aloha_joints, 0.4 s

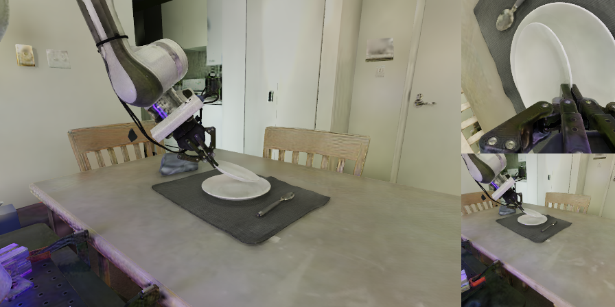R joints 48 21 -37 -138 -84 162 43, 529 62 96, 47 -40 -79, -61 50 -61, 4. Camera 30 -423 296, 74 63 -24, 65 -76 0
[0.842, 0.358, -0.644, -2.405, -1.462, 2.824, 0.753, 0.05]

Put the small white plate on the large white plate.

[0.837, 0.371, -0.645, -2.396, -1.471, 2.839, 0.759, 0.00]
